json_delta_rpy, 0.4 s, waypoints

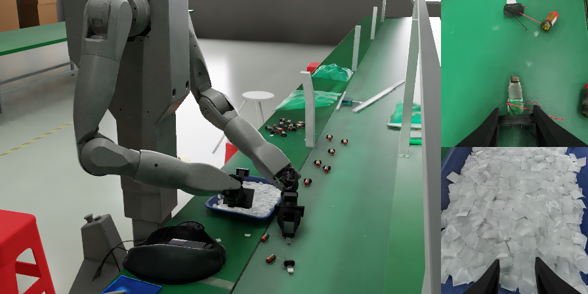R 371 -6 59, -3 77 -63, 100 3 0, 34. L 558 -100 17, 17 -83 -54, -98 -20 0, 32. Base. Camera 811 -1599 876, -29 89 -34, 95 31 0

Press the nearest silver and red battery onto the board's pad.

{"right": {"position": {"x": 81.1, "y": -125.7, "z": 7.5}, "rotation": {"roll": -0.5, "pitch": 0.0, "yaw": -13.5}, "grip": 0.38}, "left": {"position": {"x": -0.2, "y": 0.2, "z": -0.1}, "rotation": {"roll": 0.0, "pitch": 0.1, "yaw": 0.0}, "grip": 0.00}}
